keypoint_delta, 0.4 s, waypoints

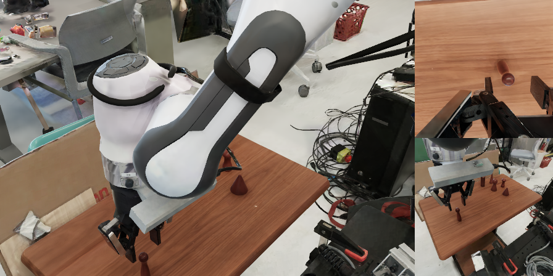R -109 609 530, 0 100 -1, -70 0 -72, 50. Camera 703, 0 58 81, 100 0 0

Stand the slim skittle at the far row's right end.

R494537502496499499503499505
